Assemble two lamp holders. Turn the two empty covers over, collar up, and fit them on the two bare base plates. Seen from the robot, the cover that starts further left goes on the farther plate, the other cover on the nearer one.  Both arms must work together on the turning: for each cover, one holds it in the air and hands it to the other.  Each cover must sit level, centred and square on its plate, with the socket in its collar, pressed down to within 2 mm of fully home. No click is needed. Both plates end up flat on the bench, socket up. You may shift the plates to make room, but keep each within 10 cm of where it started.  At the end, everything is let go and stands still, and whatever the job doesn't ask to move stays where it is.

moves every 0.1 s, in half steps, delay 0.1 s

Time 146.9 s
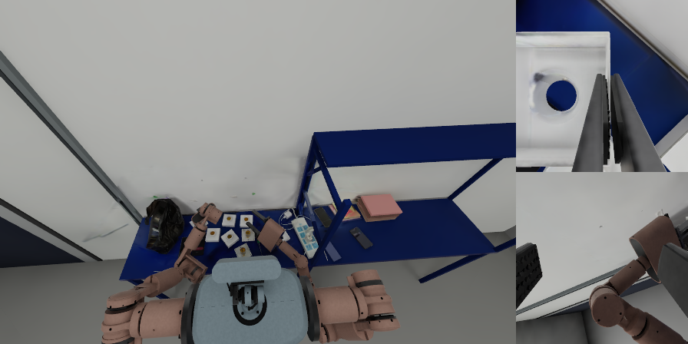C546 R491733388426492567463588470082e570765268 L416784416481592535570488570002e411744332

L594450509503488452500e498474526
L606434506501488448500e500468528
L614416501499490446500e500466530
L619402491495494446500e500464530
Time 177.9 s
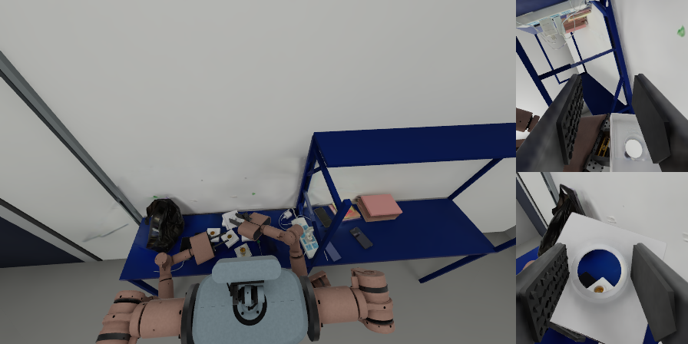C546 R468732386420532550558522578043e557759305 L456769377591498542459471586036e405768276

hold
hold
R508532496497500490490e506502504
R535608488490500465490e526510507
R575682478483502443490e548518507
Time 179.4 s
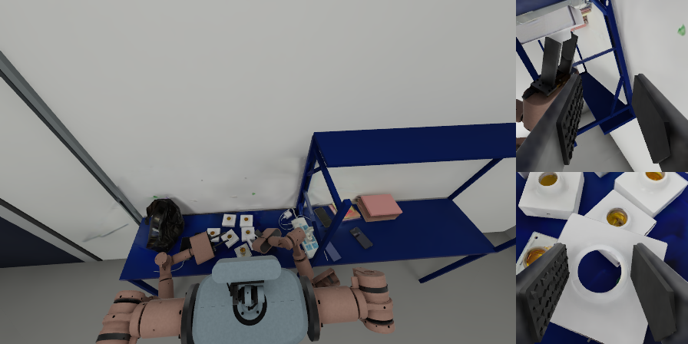C546 R494781379454577544568500573043e568763304 L456769377591498542459471586036e405768276

R381566439498496502490e453502439
R397552440e461500448
R452522467e482500473
R488504491
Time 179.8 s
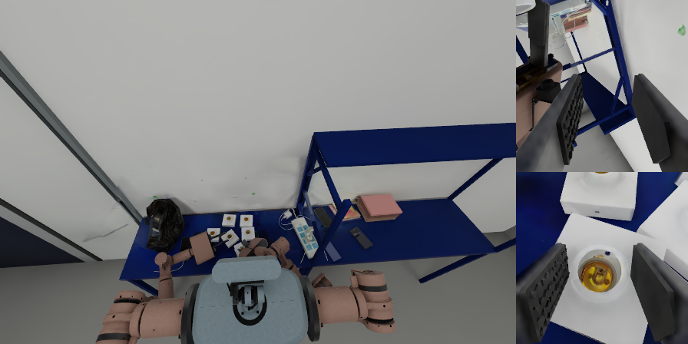C546 R475791368452577542567501574043e562763297 L456769377591498542459471586036e405768276

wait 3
R502502500e506502496
R504510502e508504496
R504512502e508504496
R504508500e506502496
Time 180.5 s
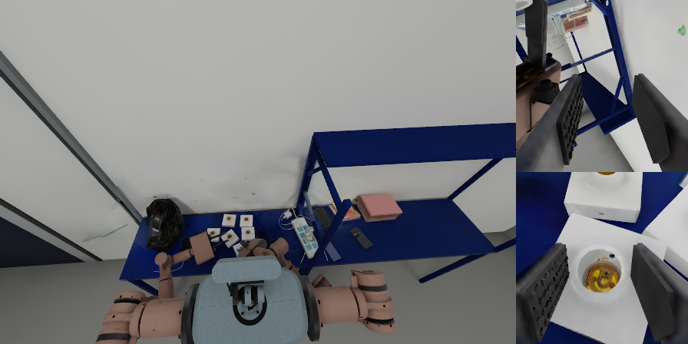C546 R476792369452577542567501574043e562763296 L456769377591498542459471586036e405768277

hold
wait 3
R500502500e502502498
R500508498e504502496
R502510498e506504494
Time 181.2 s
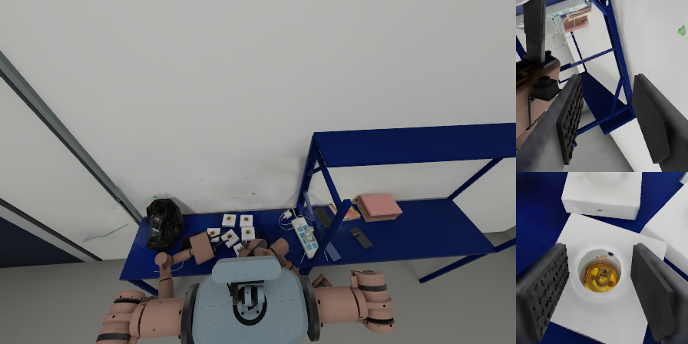C546 R476793369452577542567501574043e563764296 L457769377591498542459471586036e405768277

R502506500e504502496
hold
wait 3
R500504498e502502498
R500510498e504502496
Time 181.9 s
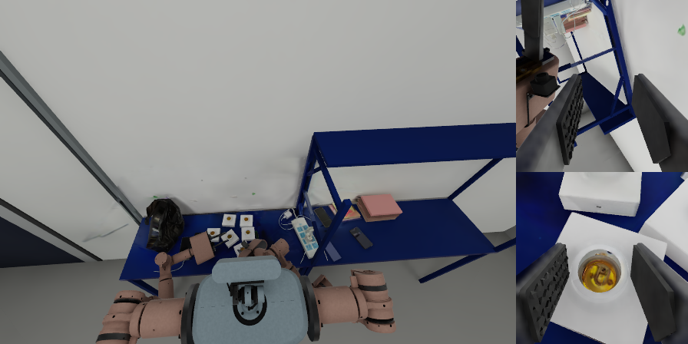C546 R476794369452577542567501574043e563764295 L457769377591498542459471586036e405768277

R500512498e504502496
R500508498e502502498
R500502500
hold
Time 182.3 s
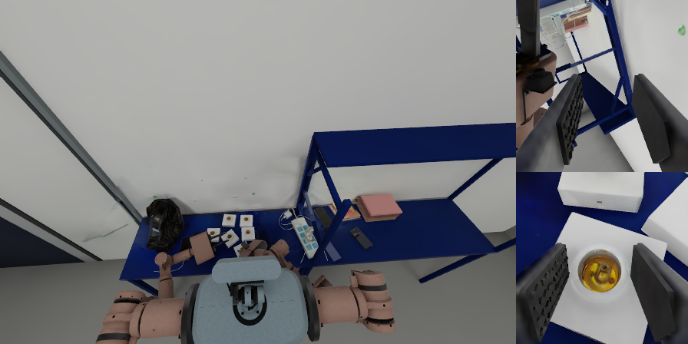C546 R476795369453577542567501574043e564764295 L457769377591498542459471586036e405768277

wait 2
R500506500e502502498
R500516500e506502494
R502518500e506504494
R502512498e504502496
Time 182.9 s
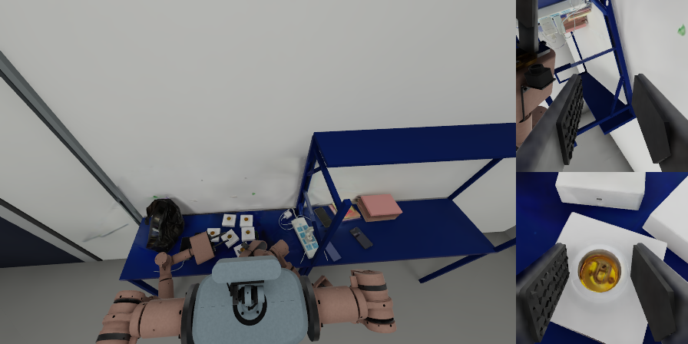C546 R476797369452577543567501574043e564765295 L457769377591498542459471586036e405768277

hold
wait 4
R502500500e500500500
R502498500e498500502
R502496498e498500502
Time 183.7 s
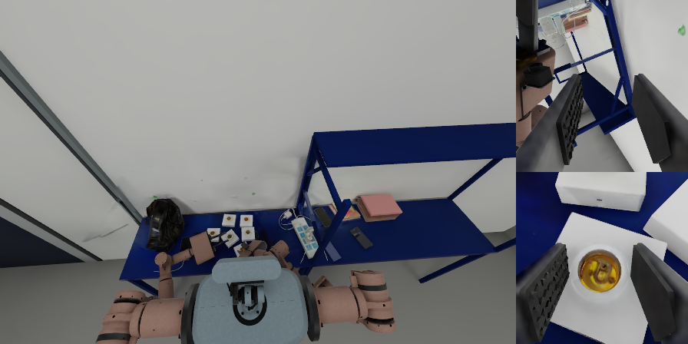C546 R476797369452577543567500574043e565765294 L457769377591498542459471586036e405768277

Re500500502
hold
hold
hold
